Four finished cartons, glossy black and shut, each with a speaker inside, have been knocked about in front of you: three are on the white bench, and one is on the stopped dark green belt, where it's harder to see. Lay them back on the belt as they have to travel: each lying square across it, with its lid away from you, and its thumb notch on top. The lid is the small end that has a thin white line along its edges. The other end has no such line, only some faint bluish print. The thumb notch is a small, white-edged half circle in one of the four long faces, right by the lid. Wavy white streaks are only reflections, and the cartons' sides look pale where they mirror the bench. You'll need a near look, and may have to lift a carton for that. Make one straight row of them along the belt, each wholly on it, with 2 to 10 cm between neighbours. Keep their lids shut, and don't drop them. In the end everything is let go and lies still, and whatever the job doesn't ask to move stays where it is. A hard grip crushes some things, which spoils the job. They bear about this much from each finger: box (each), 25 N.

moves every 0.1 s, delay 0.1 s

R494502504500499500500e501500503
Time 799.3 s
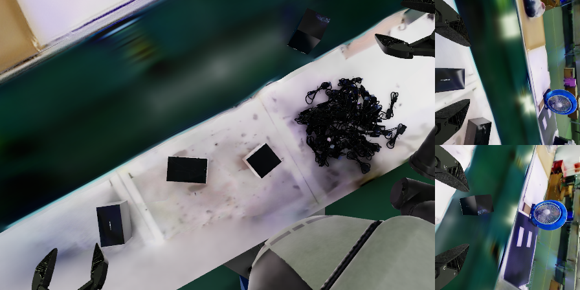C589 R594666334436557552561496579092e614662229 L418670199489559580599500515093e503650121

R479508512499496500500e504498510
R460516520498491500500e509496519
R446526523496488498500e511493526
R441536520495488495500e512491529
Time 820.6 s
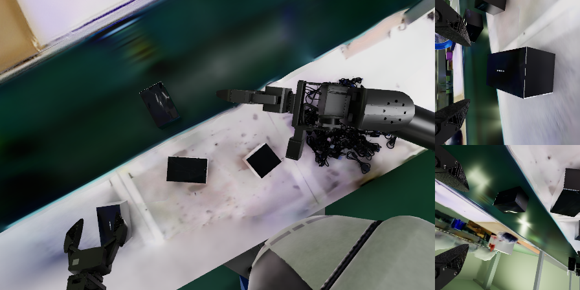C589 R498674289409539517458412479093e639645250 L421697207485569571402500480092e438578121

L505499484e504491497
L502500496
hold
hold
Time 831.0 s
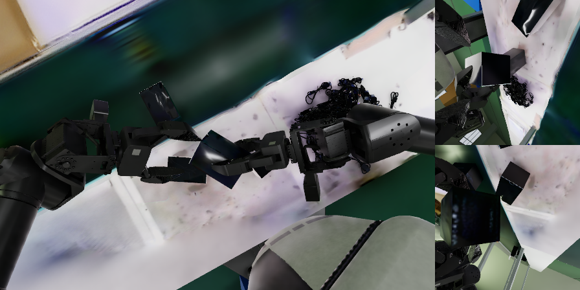C589 R497668247411542483470417453072e638644252 L489656249583556496541445573093e425591183

R502486500 L493489500
R501487501 L494491500
R500491501 L495497500
R500495501 L495502500
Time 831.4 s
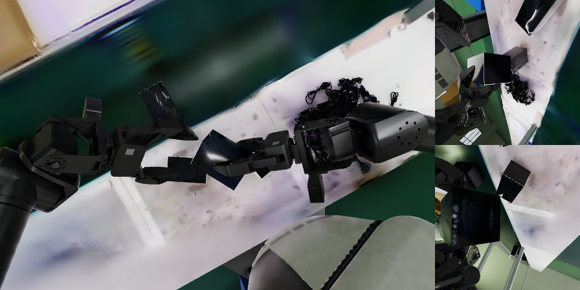C589 R498665247411542483469417454072e639643252 L488650249583556496541445573093e425588182

R500497500 L496504499
R500497500 L496504500
R500497500 L496504500
R500498501 L496504500
R500499500 L496503500
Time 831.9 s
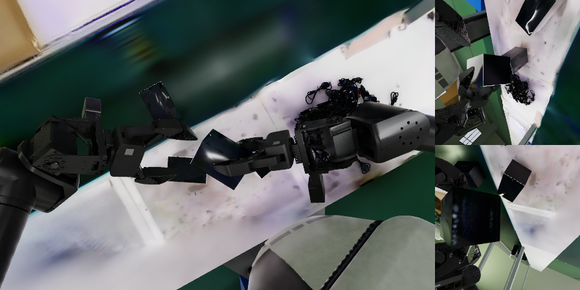C589 R498664247411542483470417453072e639643252 L488651249583556496541445573093e425588182

L497502500
hold
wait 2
R498505506501501499500e496502501
R493522522505505494500e488508502
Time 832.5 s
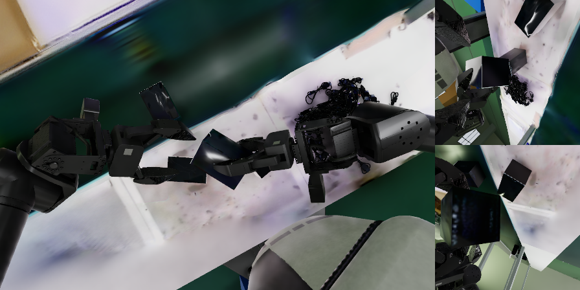C589 R498664248411542483470417453072e638644252 L487651249582557496541446573093e425588182

R487545542511509488500e475516503
R482558555514512484500e463521505
R481564563517514480500e453521507
R482562566519514477500e445519510
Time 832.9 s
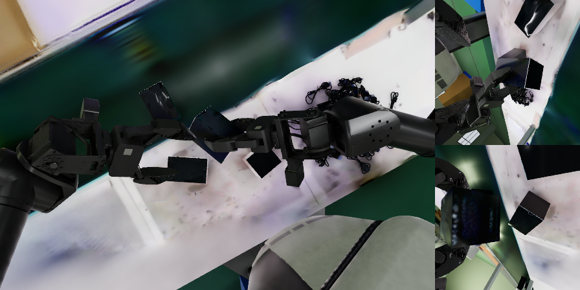C589 R493684267420560505447434446072e628649253 L487651249582557496541446574093e425588182

R483552563521513476500e440515511
R485537558523512477500e439509511
R486520550523511479500e442504510
R488506541521509482500e449499508
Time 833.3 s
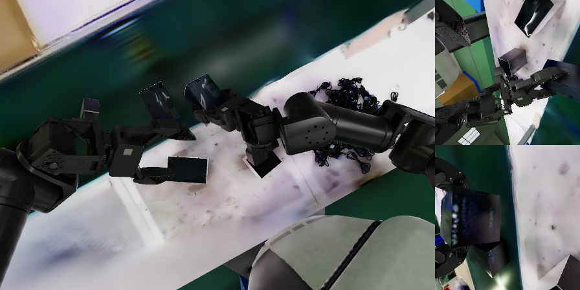C589 R487704293448575542420475445072e605655256 L487651249582557496541446574093e425588182

R489496531517506487500e460497506
R493495518511504492500e475497504
R497497507505502496500e489498502
R499499502
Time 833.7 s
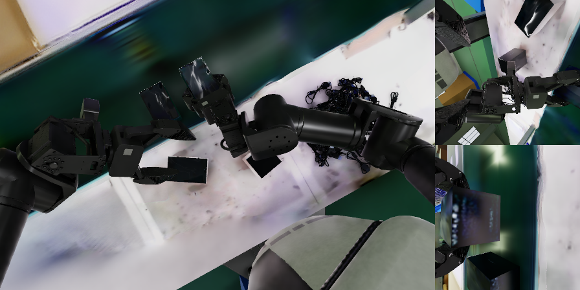C589 R484704303464571561413499450072e591654258 L487651249582557496541446574093e425588182

R500499502
hold
hold
hold
hold
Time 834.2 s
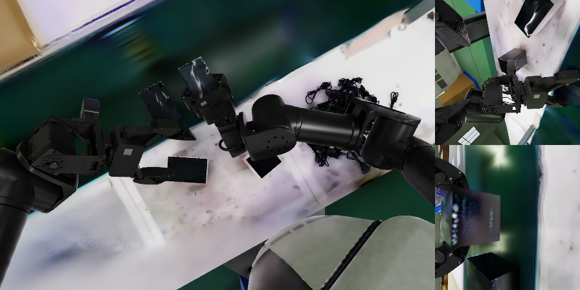C589 R484704304465571561413501450072e590654258 L487651249582557496541446574093e425588182

hold
R500506500
R500512500
R501516500
R501516499
R501516499e502498504
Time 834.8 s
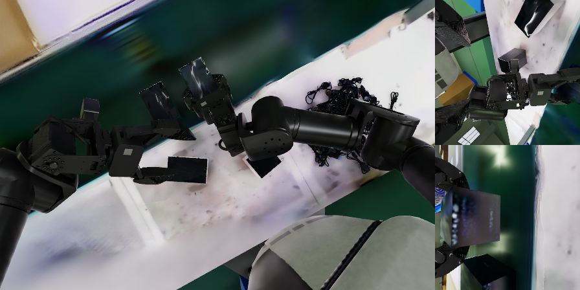C589 R484708304465570562413501450072e590655258 L487651249582557496541446574093e425588182

R500516498e502497505
R501516500
R501515500
R501511500
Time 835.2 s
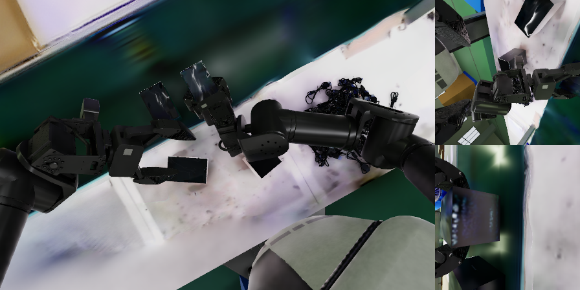C589 R484714304465571562413501450072e590654258 L487651249582557496541446574093e425588182

R500508499
R500505499499499500521
R500503499500499500521
R501496500500500500517
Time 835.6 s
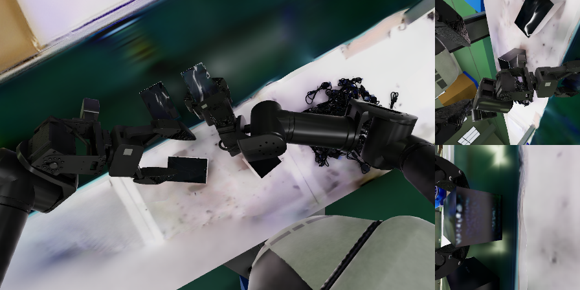C589 R484716304465571561414501449080e590654258 L487651249582557496541446574093e425588182

R501490499499500500507e503495510
R501487500e504494512
R500486501
R500490499
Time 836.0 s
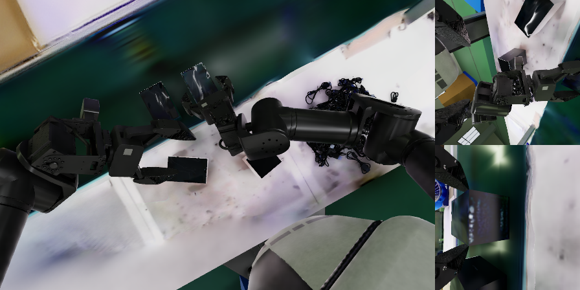C589 R484712304465571561414500450093e591653261 L487651249582557496541446574093e425588182

R501490499
R502488501
R501486501
R500486501
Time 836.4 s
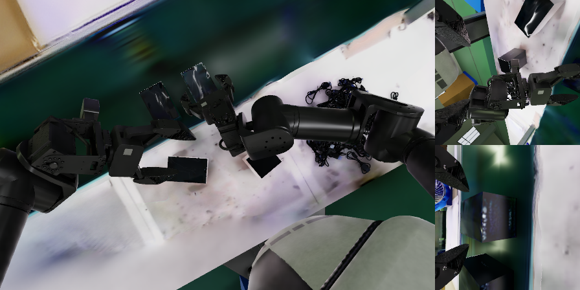C589 R484706304465571561414501449093e591652262 L487651249582557496541446574093e425588182

R501490500
R501496500e502496506
Re502497505
hold
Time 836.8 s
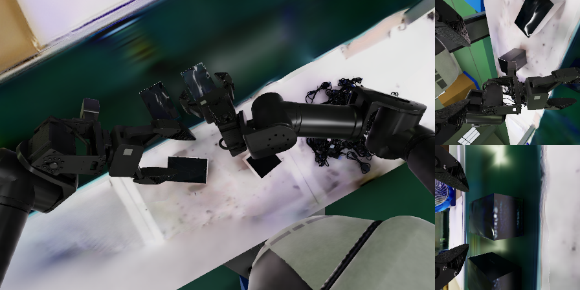C589 R483703304464571561414500449093e591651264 L487651249582557496541446574093e425588182

R502502499
R502502500
R501502499
hold
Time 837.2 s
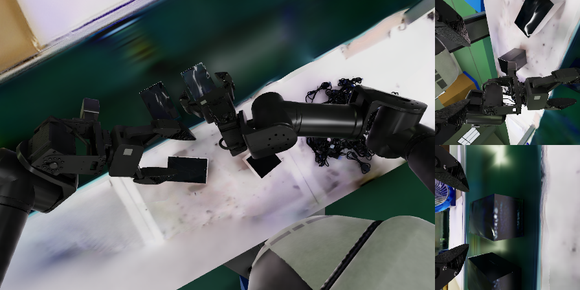C589 R484703304464571561414500449093e591651264 L487651249582557496541446574093e425588182

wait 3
R501500499500501501500e502501499
R501498497497502503500e504501499
R501495493494504506500e507501499
R501490491491507510500e511501499
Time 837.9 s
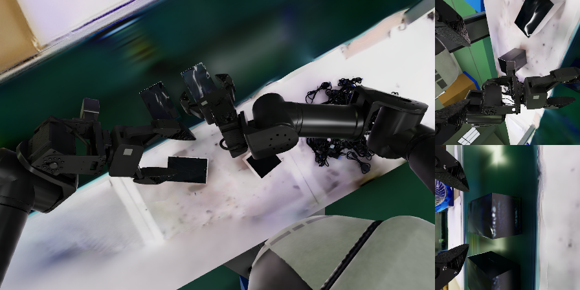C589 R484703303464572559413496451093e592651264 L487651249582557496541446574093e425588182

R503489488488509512500e514502498
R506487486486511513500e517502497
R509485485483513514500e519501497
R511485483480514514500e521501497
